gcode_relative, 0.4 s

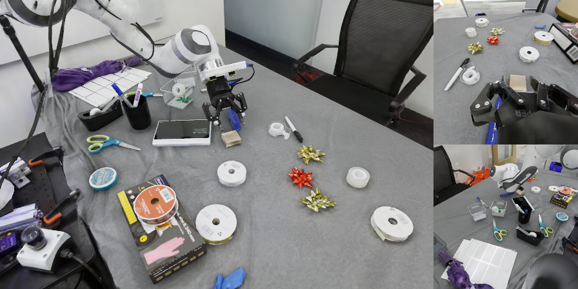R 684 -161 55, -17 -76 -63, -97 22 -1, 70. Camera 270 -721 611, 39 63 -67, 82 -57 -6

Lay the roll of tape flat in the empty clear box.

G91 G1 X0.0 Y0.4 Z-1.0 A0.0 B0.0 C0.0 S69.9
